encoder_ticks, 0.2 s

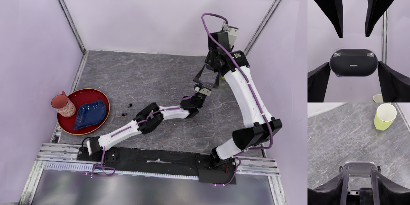R joints 20 89 104 -55 36 26, 390 -245 341, 80 -31 -51, -37 -93 -1, 31. L joints -63 167 138 85 -25 33, 385 -243 279, 61 -24 75, -38 -92 1, 68. Camera -191 6 919, 50 3 -87, 7 -100 1
2277,3058,3232,1424,2457,2344,31,1331,3951,3621,3018,1763,2419,68

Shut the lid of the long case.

2286,3046,3222,1429,2469,2347,70,1340,3942,3602,3004,1770,2441,27
